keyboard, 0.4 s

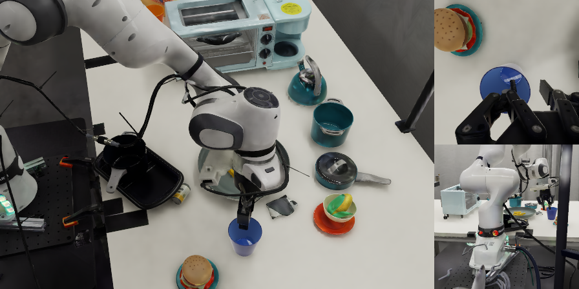R 65 956 614, -5 98 -17, 24 18 96, 42. Camera 1031, 0 75 66, 100 0 0

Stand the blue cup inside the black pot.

> x41
